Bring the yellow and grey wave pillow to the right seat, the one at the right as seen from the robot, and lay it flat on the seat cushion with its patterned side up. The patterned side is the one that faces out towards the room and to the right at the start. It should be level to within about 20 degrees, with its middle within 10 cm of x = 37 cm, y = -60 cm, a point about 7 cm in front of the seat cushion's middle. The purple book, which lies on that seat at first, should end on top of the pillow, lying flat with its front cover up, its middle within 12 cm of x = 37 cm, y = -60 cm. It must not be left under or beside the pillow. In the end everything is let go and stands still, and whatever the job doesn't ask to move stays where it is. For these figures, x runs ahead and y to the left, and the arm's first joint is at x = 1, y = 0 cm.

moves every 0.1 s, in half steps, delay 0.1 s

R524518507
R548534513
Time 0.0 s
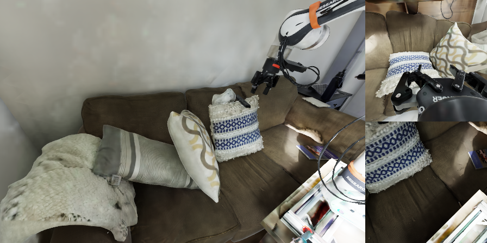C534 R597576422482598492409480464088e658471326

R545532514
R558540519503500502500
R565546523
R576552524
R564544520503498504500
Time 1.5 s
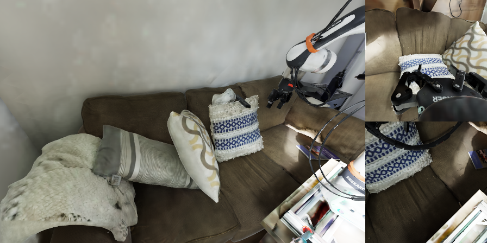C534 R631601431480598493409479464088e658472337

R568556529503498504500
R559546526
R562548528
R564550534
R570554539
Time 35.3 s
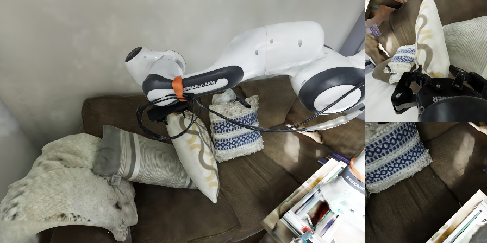C534 R495600395537588529410542487088e582525340

R504512505
R503508502
R504506500498500503460
R504506500498500503460
R504506500498500503460
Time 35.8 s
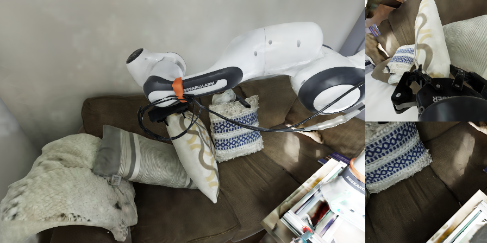C534 R494601395536589529410541487077e583525340

R513506501498500499460
R515508502499500497460
R513508501499500497460
R512510500499500497460
R512510500499500497460
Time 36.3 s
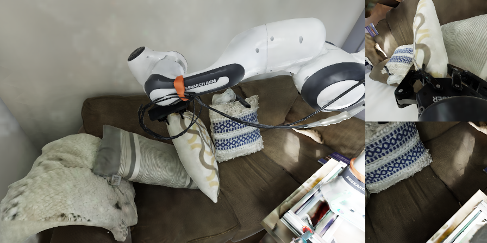C534 R494600396535589529409540487069e583523340

R510510499
R508510498
R507510499
R507510499
R506510501
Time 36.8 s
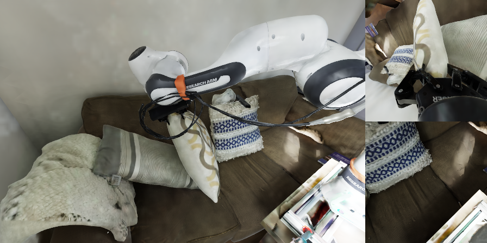C534 R495600395534589529409539486068e584521339

R506510501
R506510501
R506510501
R506510501
R506510501
R506510501
R508510502
R514498499
R524484495
R530472492
R535462487
R538452485
R538444485
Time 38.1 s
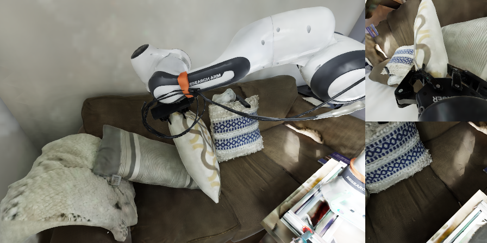C534 R498598394535590527409539486067e586516338

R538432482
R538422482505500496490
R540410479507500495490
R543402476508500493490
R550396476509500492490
